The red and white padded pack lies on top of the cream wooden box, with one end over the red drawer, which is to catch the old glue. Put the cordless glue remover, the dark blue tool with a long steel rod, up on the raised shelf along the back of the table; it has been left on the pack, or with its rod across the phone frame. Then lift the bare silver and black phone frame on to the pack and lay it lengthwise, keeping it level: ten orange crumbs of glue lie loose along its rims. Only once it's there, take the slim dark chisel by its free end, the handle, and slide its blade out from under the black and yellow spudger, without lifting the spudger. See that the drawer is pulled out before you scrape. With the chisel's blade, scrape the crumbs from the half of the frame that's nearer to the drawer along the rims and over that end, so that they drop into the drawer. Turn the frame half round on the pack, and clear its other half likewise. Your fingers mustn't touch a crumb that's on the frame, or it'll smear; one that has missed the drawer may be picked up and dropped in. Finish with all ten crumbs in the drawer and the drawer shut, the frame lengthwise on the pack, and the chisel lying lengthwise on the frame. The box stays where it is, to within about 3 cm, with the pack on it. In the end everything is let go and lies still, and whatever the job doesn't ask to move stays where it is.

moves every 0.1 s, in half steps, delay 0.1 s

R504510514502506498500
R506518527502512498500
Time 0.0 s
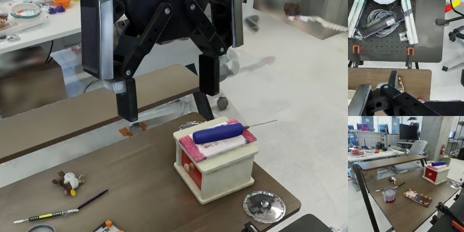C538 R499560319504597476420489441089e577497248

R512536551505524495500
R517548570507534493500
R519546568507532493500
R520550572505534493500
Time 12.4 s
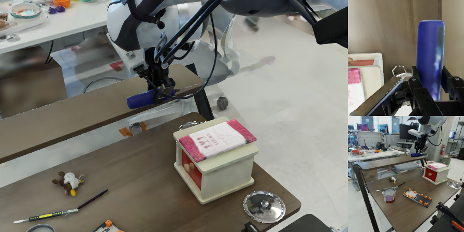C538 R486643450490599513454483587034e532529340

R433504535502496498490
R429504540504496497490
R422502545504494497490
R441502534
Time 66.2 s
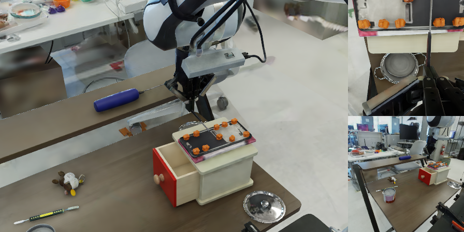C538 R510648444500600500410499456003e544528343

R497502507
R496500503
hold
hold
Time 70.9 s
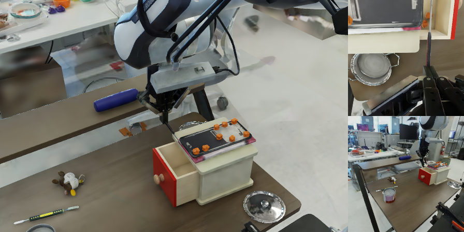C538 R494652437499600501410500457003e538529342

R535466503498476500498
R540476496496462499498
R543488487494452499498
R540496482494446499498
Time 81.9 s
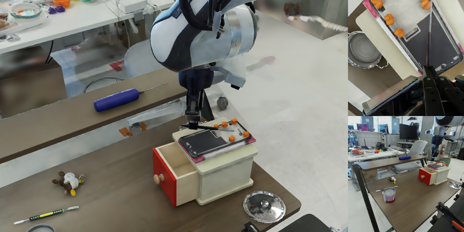C538 R511647425500600501485500401003e550515334

R531494493498440498498
R531494493498440498498
R531494493498440498498
R531494493500440498498
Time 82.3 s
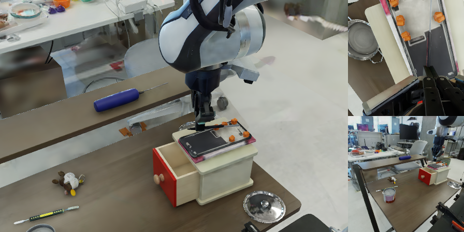C538 R515647424500600500513500401003e553515334

R528502496500450500498
R524510496500460500498
R516518501500474500498
R509522505500484500498
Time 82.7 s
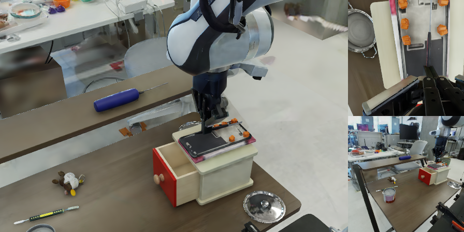C538 R519648422501600499538499408003e556514334

R502522510500490502498
R500522514502492502498
R499524516502494502498
R501526516502494502498
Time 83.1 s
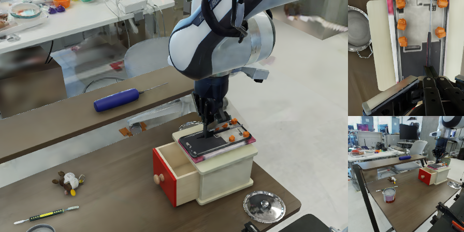C538 R520650421501600499541498409003e556514334

R501524516
R501522518
R503522518
R503518520
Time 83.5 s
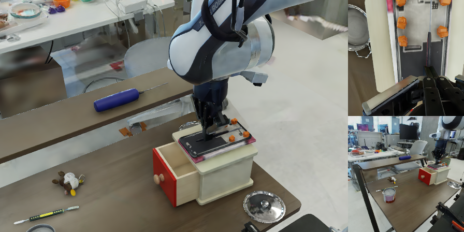C538 R519652420501600499542498409003e556515335

R503516520
R503512520
R503512520
R503510520
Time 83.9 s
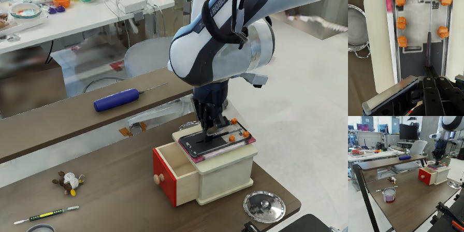C538 R520653420501600499542498409003e556516335

R501510518
R501508516
R500504514
R500502510
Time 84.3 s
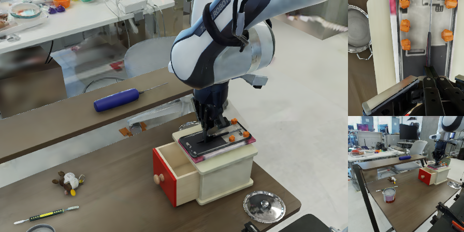C538 R520654422501600500543499410003e557517336

R499500504
hold
R497498496
R499498496
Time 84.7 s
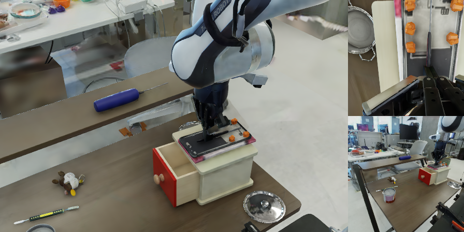C538 R520655423500600500543500410003e557518337

R499498496
R499498496
R499498496
R499498496
R499498496
R501498496
R501498496
R503498495
R501498496
R501498496
R501498496
R501498496
R501498496498500500540
R502498498500500500540
R502498498500500500540
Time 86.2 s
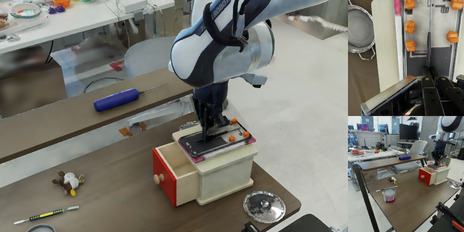C538 R520655423500600500544500410006e557518337

R502498498500500500540
R502498498500500500540
R502498498500500500540
R502498498500500500540
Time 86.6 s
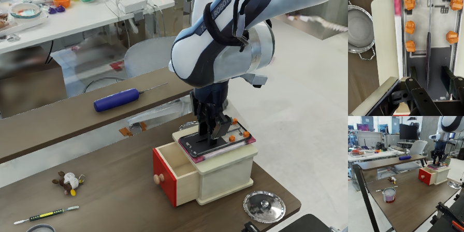C538 R520654423500600500543500410041e557518337

R500498498500500500540
R500498498500500500531
R500498498500500500523
R500498498500500500514
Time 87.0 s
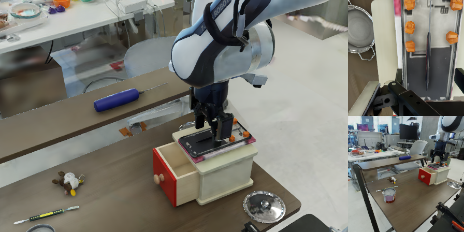C538 R520654423500600500543500410080e557518337

R500498498500500500505
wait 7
R500508500
R500514500
R500518500
